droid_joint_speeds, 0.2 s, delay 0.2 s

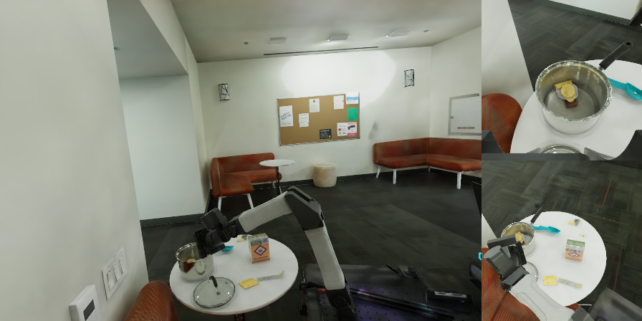R joints -9 106 80 -6 26 15, 498 -139 154, 69 -54 -48, -62 -79 0, 52. Camera 138 696 646, 21 -97 -14, -98 -20 -9

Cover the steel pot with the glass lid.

[0.17, -0.06, -0.22, 0.03, 0.22, 0.15, 0.29]
